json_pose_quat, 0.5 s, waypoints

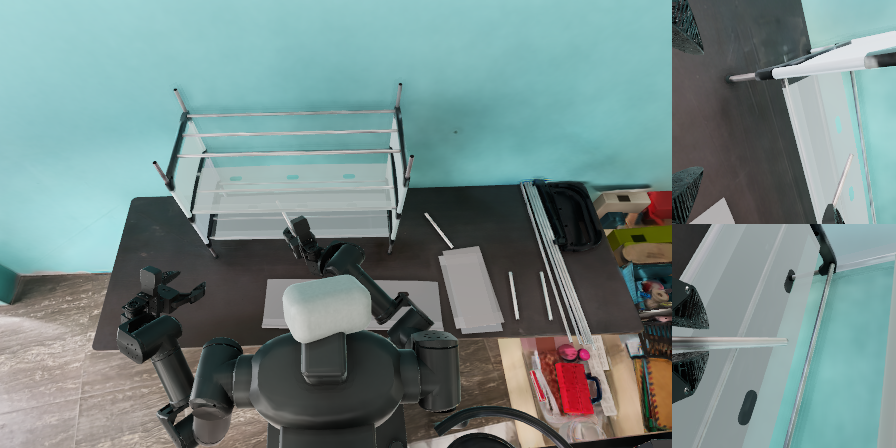R 557 131 140, 76 39 -52, 45 -90 -1, 18. L 372 435 175, 73 -34 -59, -41 -91 2, 92. Camera -129 -34 1360, 50 0 -87, -3 -100 -2
{"right": {"position": [0.557, 0.131, 0.140], "rotation": [0.117, -0.848, -0.197, -0.478], "gripper": 0.018}, "left": {"position": [0.372, 0.435, 0.175], "rotation": [0.102, 0.874, -0.181, 0.440], "gripper": 0.092}}

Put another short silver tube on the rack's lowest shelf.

{"right": {"position": [0.560, 0.130, 0.141], "rotation": [0.113, -0.847, -0.200, -0.479], "gripper": 0.019}}
